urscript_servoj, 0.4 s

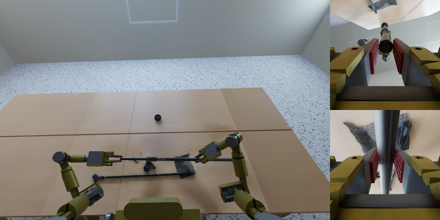R joints -56 88 -101 102 47 -116 -56, 488 -245 137, 4 57 -82, -100 -4 -8, 22. L joints -122 -86 60 -83 -80 121 -98, 462 289 222, 5 -99 -15, 98 2 22, 21. Camera -71 -44 1213, 70 2 -71, -1 -100 -3
servoj([-0.9795, 1.5420, -1.7556, 1.7740, 0.8204, -2.0237, -0.9844]) # right
rq_move(188) # right
servoj([-2.1213, -1.5008, 1.0473, -1.4467, -1.3950, 2.1057, -1.7056]) # left
rq_move(189) # left

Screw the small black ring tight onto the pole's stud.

servoj([-0.9795, 1.5420, -1.7555, 1.7740, 0.8205, -2.0231, -0.9819]) # right
rq_move(255) # right
servoj([-2.1093, -1.4946, 1.0700, -1.4561, -1.4097, 2.0853, -1.0950]) # left
rq_move(205) # left
